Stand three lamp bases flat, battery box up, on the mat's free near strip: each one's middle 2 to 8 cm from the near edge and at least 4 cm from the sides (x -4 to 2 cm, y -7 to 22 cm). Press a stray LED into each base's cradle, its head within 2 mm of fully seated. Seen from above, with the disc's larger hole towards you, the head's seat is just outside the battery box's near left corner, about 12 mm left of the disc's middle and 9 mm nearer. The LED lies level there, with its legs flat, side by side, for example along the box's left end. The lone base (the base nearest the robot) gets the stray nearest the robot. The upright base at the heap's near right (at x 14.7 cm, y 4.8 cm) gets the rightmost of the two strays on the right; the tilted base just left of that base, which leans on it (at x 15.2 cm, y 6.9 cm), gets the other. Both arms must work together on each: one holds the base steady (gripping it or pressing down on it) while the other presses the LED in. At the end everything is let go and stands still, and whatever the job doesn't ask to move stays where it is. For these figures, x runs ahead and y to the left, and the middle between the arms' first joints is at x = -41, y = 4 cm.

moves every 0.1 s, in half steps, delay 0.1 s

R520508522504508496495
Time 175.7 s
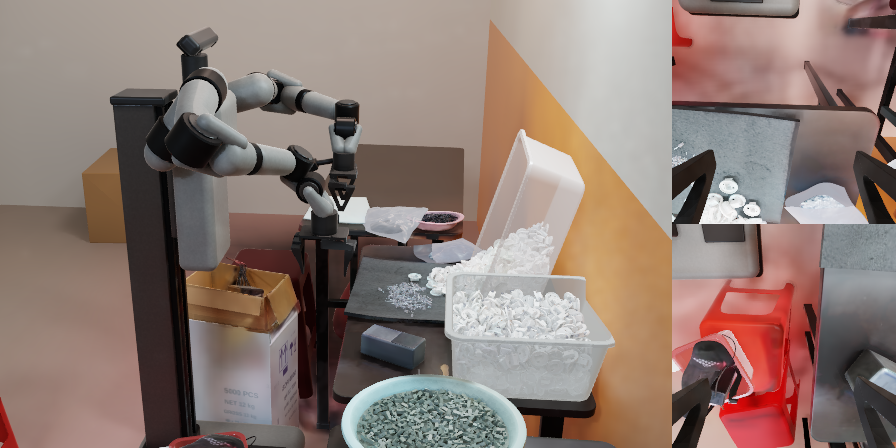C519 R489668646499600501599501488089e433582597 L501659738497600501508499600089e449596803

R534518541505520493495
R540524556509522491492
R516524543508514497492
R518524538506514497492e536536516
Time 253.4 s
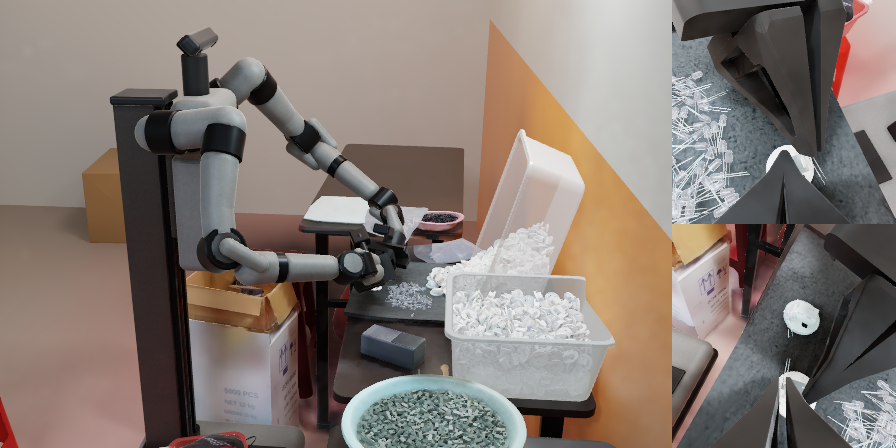C519 R517694696498558581595475520004e438643618 L522695694463558427410497544000e474621771

R497518492 L494506503
R495518490 L496506502
R495516488 L496506504
R495516488 L494506505
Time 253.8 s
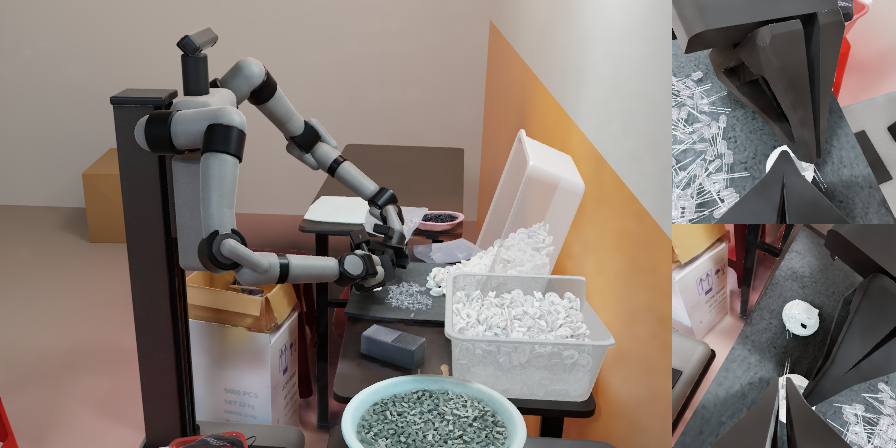C519 R517695696499558582594474520004e439643619 L522695694463558427410497544000e474621771

R495516488 L496506504
R495514488 L496506502
R495516488 L494506503
R495516488 L494506505
R495514488 L496506504
R497514488 L496506504
R497512490 L496506502
R497512490 L496506502
R497512490 L496506504
R497512490 L496506504
R497512490 L496506504
R497512490 L496506504
R497512490 L496506504
R497512490 L496506504
R497512490 L496506504
R499488490 L496506504
R501462490 L496506504
R501468492 L496506504
R504480500 L496506504
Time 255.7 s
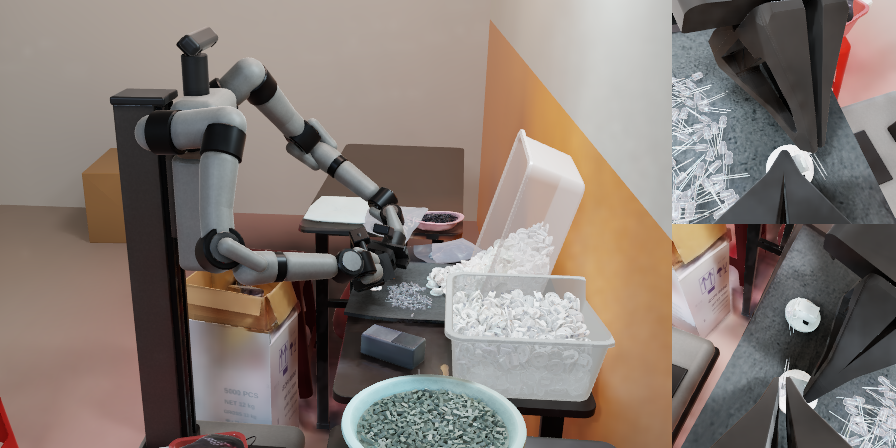C519 R517694694499560580595476519004e438642617 L522695694463558427410497544000e474621771

R503486506 L496506504
R503490508 L496506504
R503494508 L496506504
R503494506 L496506504
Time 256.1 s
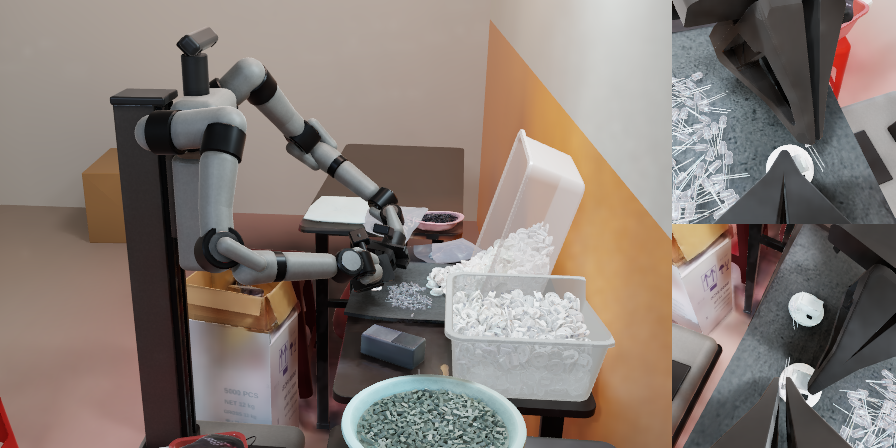C519 R516694694499560580595477519004e437642616 L522695694463558427410497544000e474621771

R505492506 L496506504
R505490506 L496506504
R505490506 L496506504
R505488506 L496506504
R505488506 L496506504
R505488506 L496506504
R505490506 L496506504
R504492504 L496506504
R502494504 L496506504
R502496502 L496506504
R500496502 L496506504
L496506504
L496506504
R504500500 L496506504
R506500497 L496506504
R504504498 L496506504
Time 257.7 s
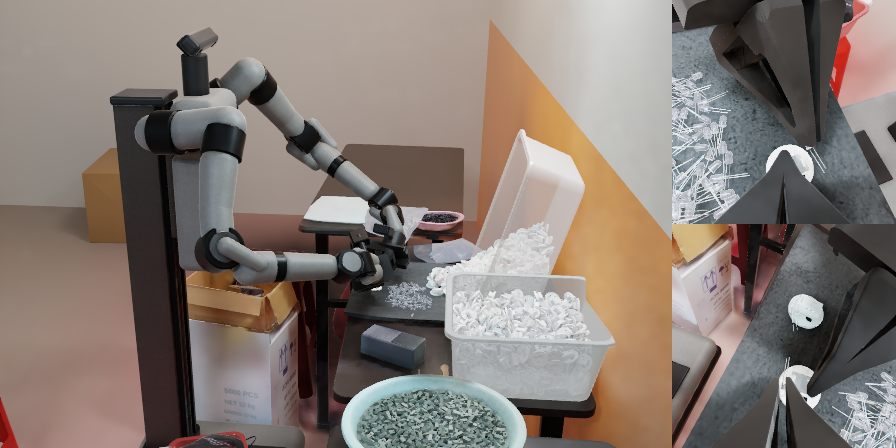C519 R516694694498559580595476520004e438642617 L521695694463558427410497544000e474621771

R502508496 L496506504
R502510496 L496506504
R502512496 L496506504
R502510496 L496506504
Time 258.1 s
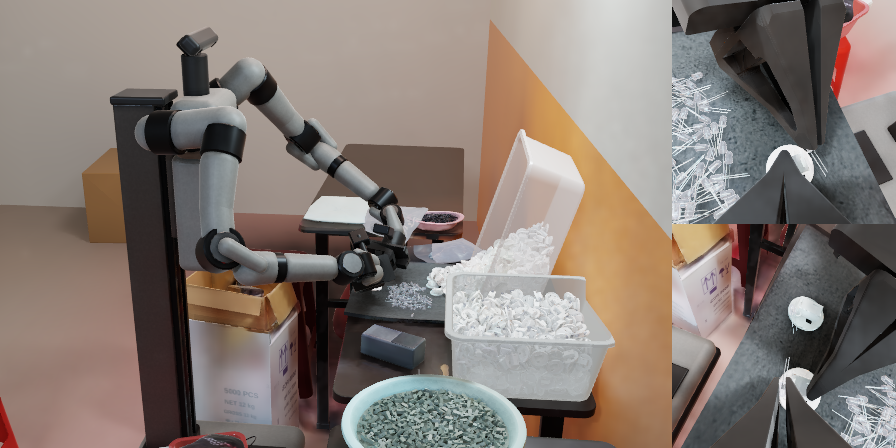C519 R516694695498558581595476520003e438642617 L521695694463558427410497544000e474621771

R501508494 L496506504
R501510492 L496506504
R501508494 L496506504
R501508492 L496506504
R501508494 L496506504
R502508496 L496506504
R502506496 L496506504
R501508494 L496506504
R501508494 L496506504
R501506494 L496506504
R501506494 L496506504
R502506496 L496506504
R502506496 L496506504
R502506496 L496506504
R502506496 L496506504
R503506492 L496506504
R503506490 L496506504
R503506490 L496506504
R503506492 L496506504
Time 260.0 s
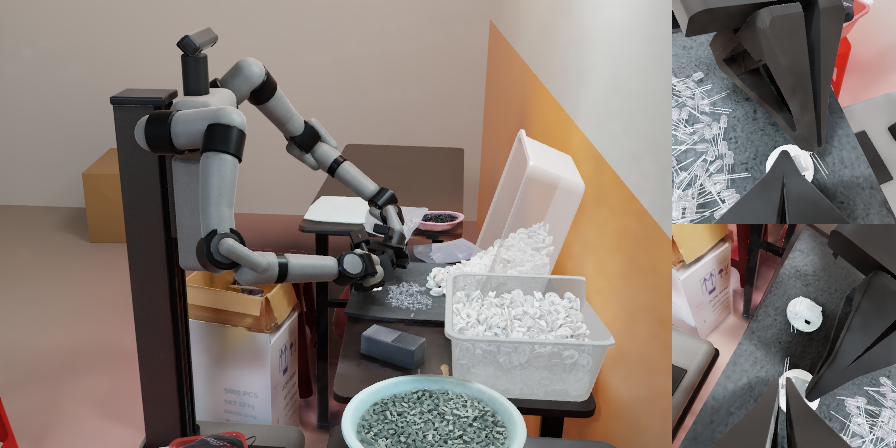C519 R517694695498558581595475520003e438643618 L522695694463558427410497544000e474621771

R503506492 L496506504
R501506492 L494506505
R501506492 L494506505
R501506492 L496506504
R501506492 L494506505
R501506492 L494506505
R501506492 L494506505
R501504494 L494506505
R501504494 L494506505
R501506494 L494506505
R501506494 L494506505
R498506496 L494504505
R496508498 L494506505
R496510498 L494506505
R496512498 L494506505
R496512498 L494506505
R496510498 L494506505
R496512498 L494506505
R496512498 L494506505
R496510498 L494506505
R496510498 L494506505
R496510498 L494506505
R496512498 L494504505
R496512498 L494506505
R496512498 L494506505
R496510498 L494506505
R496510498 L494506505
R496512498 L494504505
R500500500 L494506505
R502490502 L494506505
R504490496 L494506505
R501492492 L494506505
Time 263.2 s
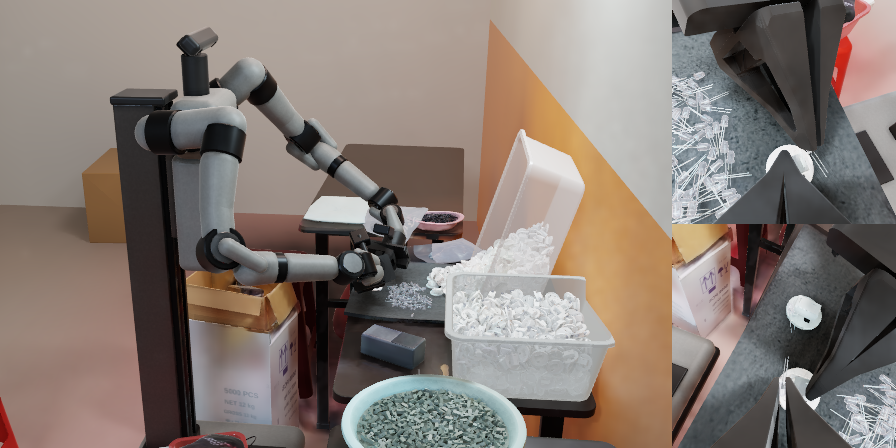C519 R517694694498559581595476520003e438642617 L522695694463558427410498543000e474621771

R501492492 L494506505
R500496496 L494506505
R500500500 L494506505
R500506502 L494506505
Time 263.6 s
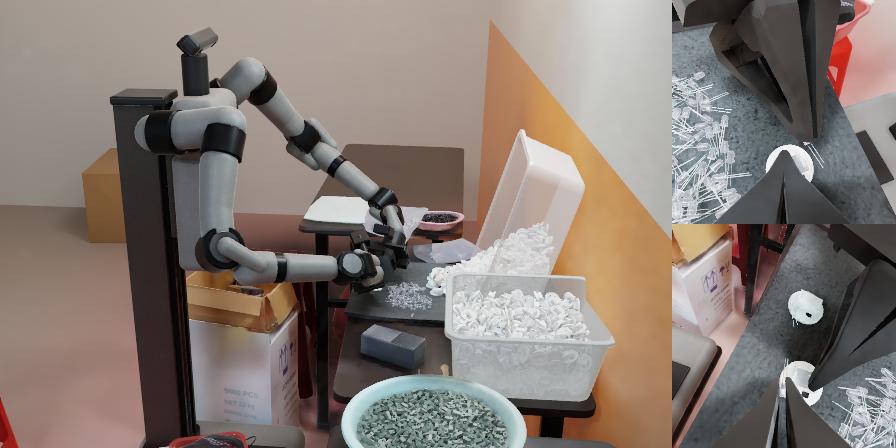C519 R517695693498559581595477519003e438642617 L522695694463558427410498543000e474621771

R500508502 L494506505
R500508502 L494506505
R500508500 L494506505
R500506500 L494506505
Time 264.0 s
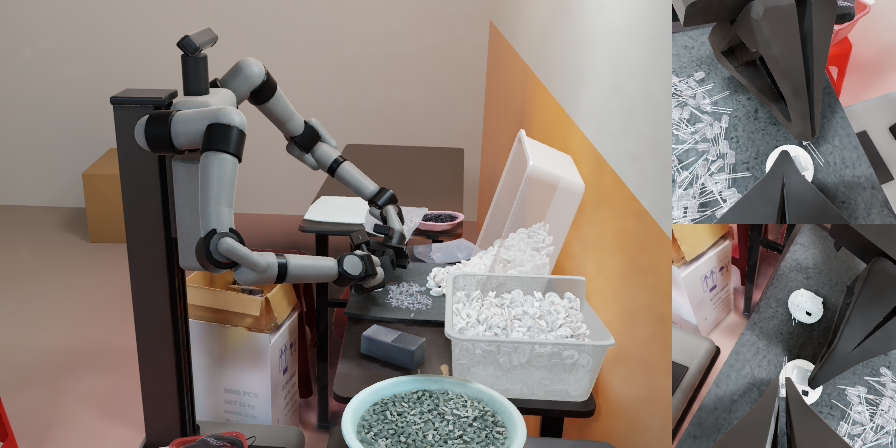C519 R517695693498559581595476520003e438642617 L522695694463558427410498543000e474621771

R500506500 L494506505
R500506500 L494506505
R500506500 L494506505
R500506500 L494506505
R500506500 L494506505
R500506500 L494506505
R500506500 L494506505
R500506500 L494506505
R500506500 L494506505
R500506500 L494506505
R502496500493504487500 L494506505
R504486500485508471500 L494506503
R501486506484510465500 L492506503
R491488513486506465500 L492506503
